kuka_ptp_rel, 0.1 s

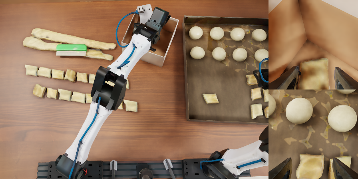R joints -44 104 64 -22 -30 -45, 353 -477 86, 63 8 -77, 13 -99 0, 52. L joints -31 163 148 -41 -28 -32, 597 -19 34, 67 14 -73, 18 -98 -1, 44. Camera 38 27 919, 29 0 -96, -2 -100 -1

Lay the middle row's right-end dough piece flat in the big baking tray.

R: PTP_REL {A1 0.44, A2 -1.09, A3 -1.31, A4 0.38, A5 0.19, A6 0.41}
R: GRIP(53.0)
L: PTP_REL {A1 -0.01, A2 -0.84, A3 0.31, A4 -0.72, A5 0.05, A6 -0.02}
L: GRIP(45.2)
